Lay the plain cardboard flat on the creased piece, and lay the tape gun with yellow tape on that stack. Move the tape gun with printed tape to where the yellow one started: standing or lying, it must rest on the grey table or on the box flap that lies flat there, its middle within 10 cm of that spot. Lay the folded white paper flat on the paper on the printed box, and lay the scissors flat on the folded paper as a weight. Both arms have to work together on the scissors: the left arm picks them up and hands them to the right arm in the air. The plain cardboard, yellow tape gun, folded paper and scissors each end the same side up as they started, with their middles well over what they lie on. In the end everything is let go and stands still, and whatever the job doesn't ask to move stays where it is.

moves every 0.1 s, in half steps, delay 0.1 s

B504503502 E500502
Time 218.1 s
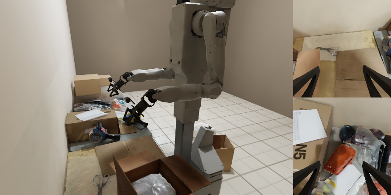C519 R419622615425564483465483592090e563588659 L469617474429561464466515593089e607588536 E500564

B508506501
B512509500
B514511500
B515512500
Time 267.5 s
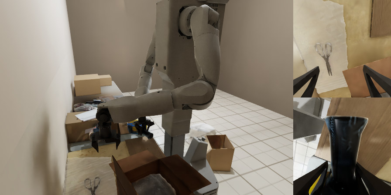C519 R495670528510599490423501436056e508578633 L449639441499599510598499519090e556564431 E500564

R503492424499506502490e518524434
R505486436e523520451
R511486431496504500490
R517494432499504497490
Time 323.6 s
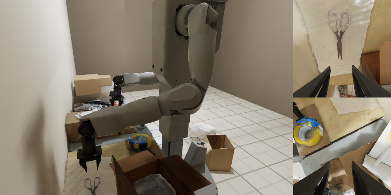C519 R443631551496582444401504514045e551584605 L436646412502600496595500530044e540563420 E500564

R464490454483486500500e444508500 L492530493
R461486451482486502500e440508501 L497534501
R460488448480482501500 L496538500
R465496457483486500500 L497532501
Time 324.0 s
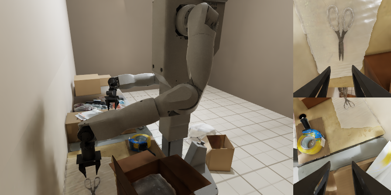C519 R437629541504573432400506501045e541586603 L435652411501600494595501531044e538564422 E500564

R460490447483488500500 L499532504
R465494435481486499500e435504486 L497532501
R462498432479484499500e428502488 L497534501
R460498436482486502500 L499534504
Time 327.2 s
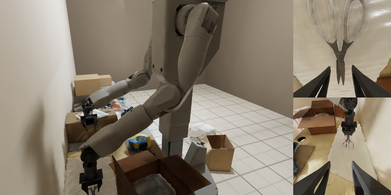C519 R416637487534538414407501464045e491581574 L435678411501600494595500531044e525568436 E500564

hold
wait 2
L500504496
L500508494
L500512494
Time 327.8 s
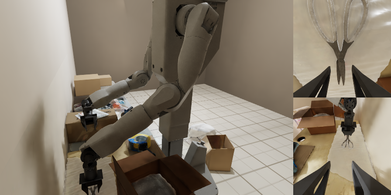C519 R415637487534538414407501464045e491581574 L435679411501600494595501531044e524568437 E500564

L500512494500498500500
L500508496
L498506499
L498508499
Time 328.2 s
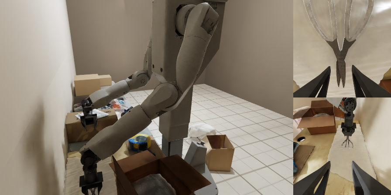C519 R415637487534538414407501464045e491581574 L435681409501600494595501531044e522567438 E500564

L500512500
L500512500
L499510502
L499510502
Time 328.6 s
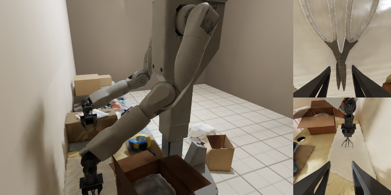C519 R415637487534538414407501464045e491581574 L435683409501600494595501531044e519567440 E500564

L497510501
L500500500
L500500500500500500500
L504504500
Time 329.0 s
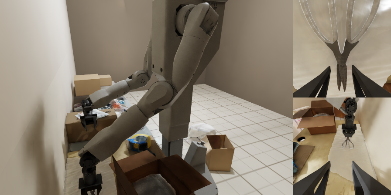C519 R415637487534538414407501464045e491581574 L434683409502600494595500531044e517566441 E500564

L507504498
L504502500
L504502500
L504502500
L504504500500500500460
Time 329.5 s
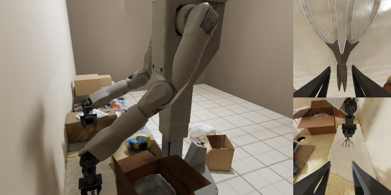C519 R415637487534538414407501464045e491581574 L434683409502600494595500531044e517566441 E500564

L504506500500500500460
L502504501500500500471
L504504501501500498482
L504504501501500498482
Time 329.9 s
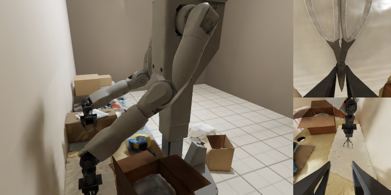C519 R415637487534538414407501464045e491581574 L434684408502600494595500531019e517566441 E500564

L503504503500500500482
L503504503
L506504502
L506504502
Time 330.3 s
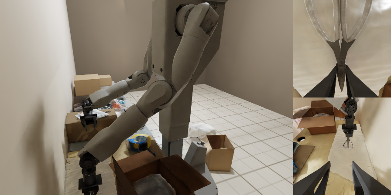C519 R415637487534538414407501464045e491581574 L434684408502600494595500531019e516566441 E500564

L506504502
L504502501
L504502501
R500500500498500499540 L498480499
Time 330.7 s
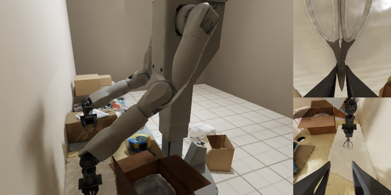C519 R415637487534538414407501464045e491581574 L434684408502600494595500531019e517566441 E500564

R500500500498500499540 L492458499
R500500500500500500530 L481444512
R500502500500500500511 L466438521
L462446526499498502490
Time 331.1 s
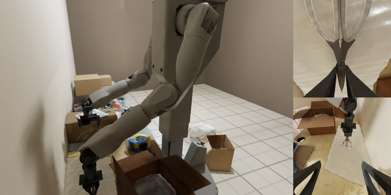C519 R415636487534538414407501464088e491581574 L435678411504600494595498531019e522567438 E500564

L467456543
L472458556
L472456562501498503490
L477458562
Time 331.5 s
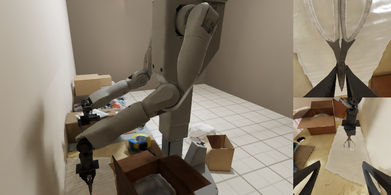C519 R415637487534538414407501464089e491581574 L429670420503600494595499533019e524568437 E500564

L478458558499498502490
L478456558
L480452559
L484448558499498502490
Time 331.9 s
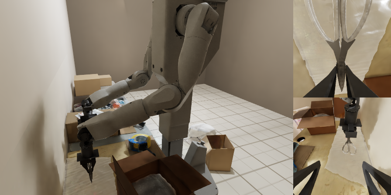C519 R415637487534538414407501464089e491581574 L427663433503600494594499534019e526569437 E500564

L486446554
Re496498511 L492444550
Re496498511 L498446540
R499500504 L499452532
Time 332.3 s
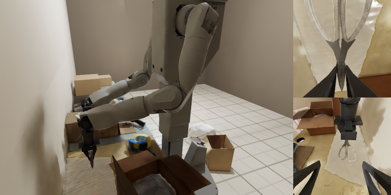C519 R415636486533537413407501464089e491581575 L426654445503600494594499534019e528570437 E500564

L496458522499498502490
L494470511
L495474509
L497474507
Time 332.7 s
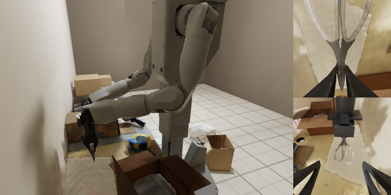C519 R415636487533537413406501465089e490581575 L427649450503600494594499535019e529570436 E500564

L497474507
L495476507
L496478505
L497480503
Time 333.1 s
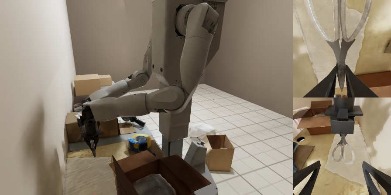C519 R415637487533537413407501464089e490581575 L427646453503600494594499535019e530570436 E500564

L496480505
L497480503
L496484500
L495488496
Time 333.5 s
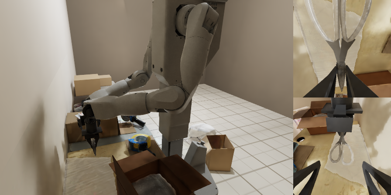C519 R415637487533537413407501464089e490581575 L428644454503600494594499535019e530570435 E500564

L494490493
L493490495
L494492498
L494494498
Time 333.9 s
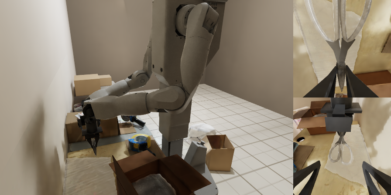C519 R415637487533537413407501464089e490581576 L428644454503600494594499535019e530570435 E500564

L494494498
L496494499
hold
hold
hold
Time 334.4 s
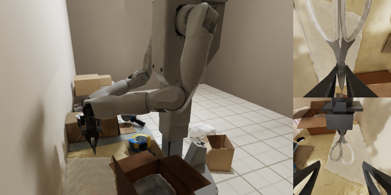C519 R415637487533537413407501464089e490581575 L427643454503600494594500535019e530569435 E500564

hold
R504512484
R509524469
R508516473500502500500
R512508468
R513508466
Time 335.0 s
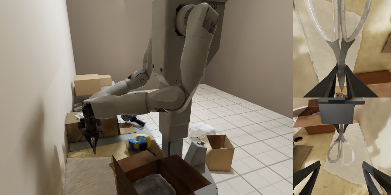C519 R415640484532538413406501466089e490580573 L427643454503600494594500535019e530569435 E500564

R512510468
R509506478
R505502481
R505502482
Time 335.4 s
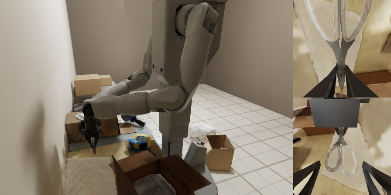C519 R417642480532538413406501466089e490580571 L427643454503600494594500535019e530569435 E500564

R505504481
R506504479
R506502479
R505502481
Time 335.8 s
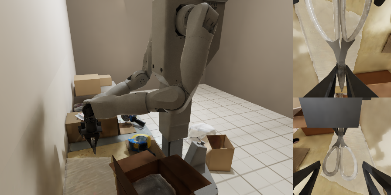C519 R418643477532538413406501466089e490580569 L427643454503600494594500535019e530569435 E500564

R505500487
R504500491
R502498494
R501498496
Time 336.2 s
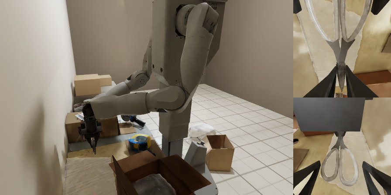C519 R418643476532538413406501466089e490580568 L427643454503600494594500535019e530569435 E500564

R502498494
R502498494
R501498496
hold
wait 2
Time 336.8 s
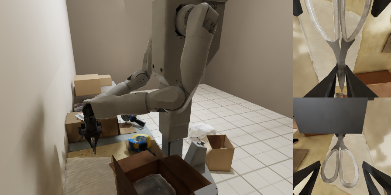C519 R419643475532538413406501466089e490580568 L427643454503600494594500535019e530569435 E500564

R500500500500500500460
R498498499500500500460
R498498499500500500460
R498500499500500500460
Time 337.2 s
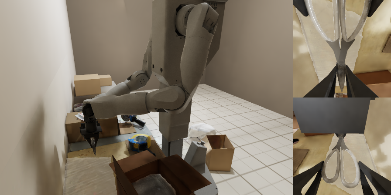C519 R419643475532538413406501466072e490580568 L427643454502600494594500535019e530569435 E500564

R498500499500500500460
R498500499500500500460
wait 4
L500500500500498500532
L500500500500498500532
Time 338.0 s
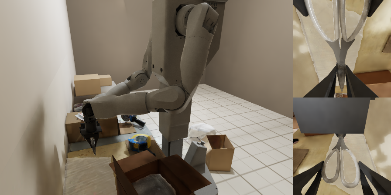C519 R419643475532538413406501465072e490579567 L427643454502600494594500535021e530569435 E500564

L500502500500500500527
R503496499 L498502499499500502508
hold
hold
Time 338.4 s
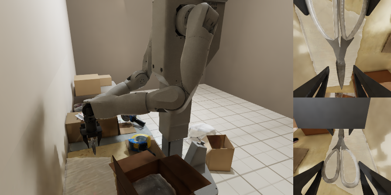C519 R419644475532538413406501466072e490579567 L427643454503600494594500535049e530569435 E500564

hold
hold
hold
R489494528
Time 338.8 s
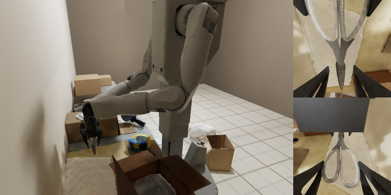C519 R418644475532538413406500466072e490579568 L427643454502600494594500535049e530569435 E500564

R479490556
R480494548
R478500562502504501490 L506492496504500501500
R486492565 L509486493507500503500
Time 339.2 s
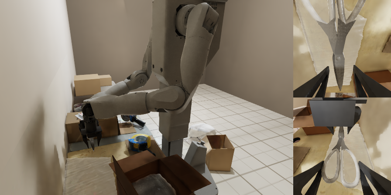C519 R415641482532538413406500466072e489580571 L427642454502600494593500536049e531569434 E500564

R488490572501504498490 L513486488508500501500
R492496550 L511492487
R491492558502508501490 L515488489510500502500
R496486567502510501490 L519478490515500506500
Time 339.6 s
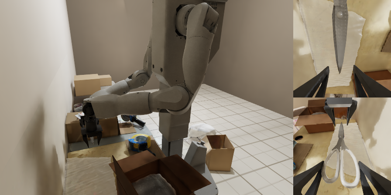C519 R412639493529537412405500469072e491581579 L428639452500600499593500536049e534569432 E500564

R497484576500512500490 L523474485515500506500
R501498558503508499490 L521488484507502503500
R503494559503508499490 L516492491508502501500
R504486563500512500490 L513488494510502502500
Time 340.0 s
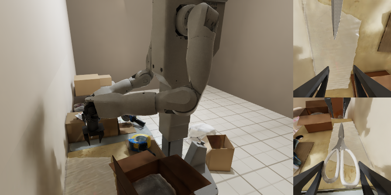C519 R412636505523538410403501476072e497583588 L431635449497600507593500537049e540569428 E500564

R502476569499516502490 L513484494509502504500
R505492553503510499490 L510490491
R505498560503510499490 L508500495
R500490566501512498490 L504502501
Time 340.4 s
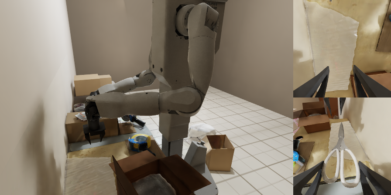C519 R412633516515538409401501484072e504585595 L433632448495599512593500537049e542569426 E500564

R496480573500514500490 L502502505
R499492553502510501490 L502502505
R498500557502510501490e520496544
R493496564500512500490e520494544
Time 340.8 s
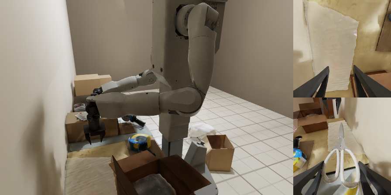C519 R410629528507537407400501492072e509585602 L433633448495599512593500536049e543569426 E500564

R491494576502514501490
R493498559503510499490
R491504557503508499490
R490504560500510500490 Le499494491
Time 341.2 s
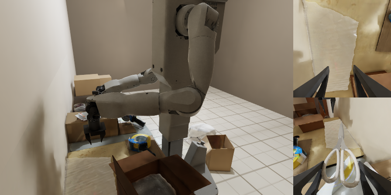C519 R409629540500538407400501500072e513584609 L433633448495599512593500536049e543569426 E500564

R483502573500512500490 Le497492490
R490506554502508501490 L500498496
R490512556503508499490 L493492489
R480510563500510500490 L496496494
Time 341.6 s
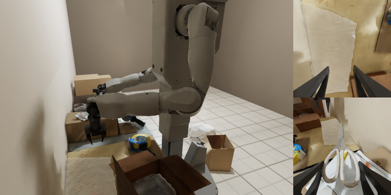C519 R406628551494537407400501507072e514583613 L434633449496599513594500535049e543569426 E500564

R479512571500510500490
R485512556503508499490
R485512556503508499490
R482510558500508500490
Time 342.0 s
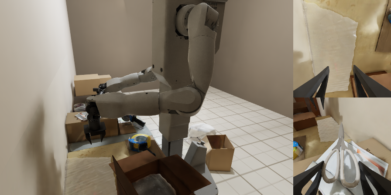C519 R402629562488537408401501513072e513582616 L433633449495599512594500535049e542568425 E500564

R485514556500508500490
R484512554503506499490
R489506534
R495514519500502500490
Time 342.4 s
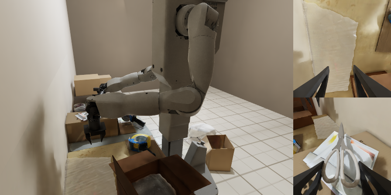C519 R400632571484538409402502518072e512581619 L433633449495599512594500535049e542568425 E500564

R496520511
R495522507
R495518507
R496514505e492496505
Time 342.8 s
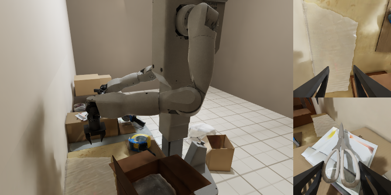C519 R399636574483538409402502519072e511581619 L433633449495599512594500535049e542568425 E500564

R494512504
R495514507
R491512512502502501490
R493506508
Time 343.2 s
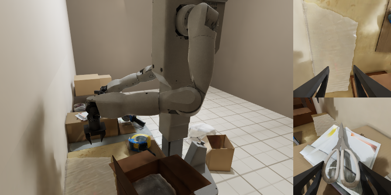C519 R400639574484537409402502518072e510581619 L433633449495599512594500535049e542568425 E500564

R495502507
R496500505
R494500504
R495500502
R497498503
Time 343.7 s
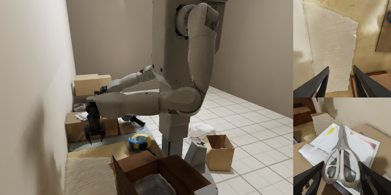C519 R399639574484538409402502518072e510580619 L433633449495599512594500535049e542568425 E500564

hold
hold
hold
hold
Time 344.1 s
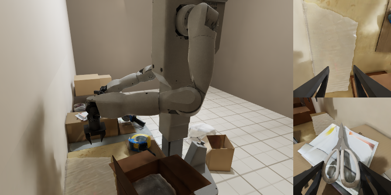C519 R399639575483538409402501519072e509580619 L433633449495599512594500535049e542568425 E500564

R503506499
R503510499
R501512498
R499510497
R496508494
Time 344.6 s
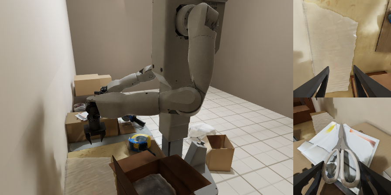C519 R399641576483538409402501519072e509580619 L433633449495599512594500535049e542568425 E500564

R498510495
R498510495
R498510495
R498510495
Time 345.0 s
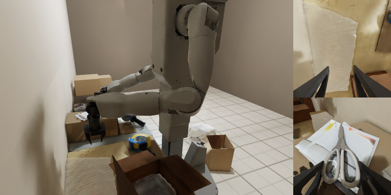C519 R399643576483538409402501519072e508580618 L433633449495599512594500535049e542568425 E500564

R498508495
R498508495
R498510495
R500512496
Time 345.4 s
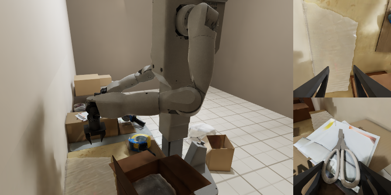C519 R398645576483538409402501519072e507580618 L433633449495599512594500535049e542568425 E500564

R500500500
R500500500
hold
R503504497
R503502497500500500517
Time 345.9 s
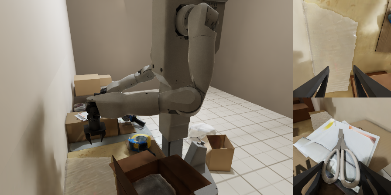C519 R398645576483538409402500519072e506580618 L433633449495599512594500535049e542568425 E500564

R503502497500500500517
R501502498500500500516
hold
hold
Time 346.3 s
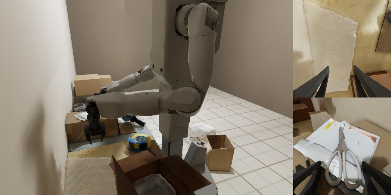C519 R398645576482537409402500519087e506580618 L433633449495599512594500535049e542568425 E500564

hold
hold
hold
hold
R503470503
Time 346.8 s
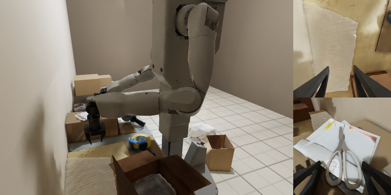C519 R398645576483538409402500519087e507580618 L433633449495599512594500535049e542568425 E500564

R503440508
R509416540
R518416571
R517430584
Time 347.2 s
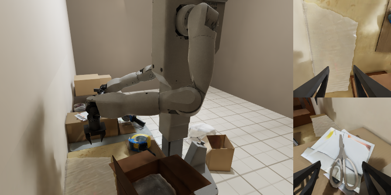C519 R398633579482536409402500519088e511580621 L433633449495599512593500535049e542568425 E500564

R515444572
R513470535
R508488507
R508500495
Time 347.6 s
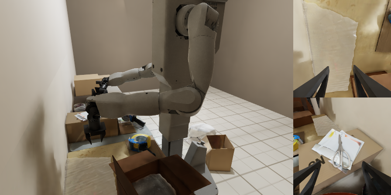C519 R399624592481538409402499520088e514577630 L433633449495599512593500535049e542568425 E500564

R506498496
R505498498
R505498498
hold
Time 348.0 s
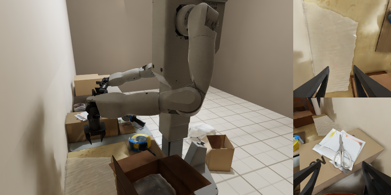C519 R400624591482538409402499520088e514577630 L433633449495599512593500535049e542568425 E500564

hold
hold
hold
hold
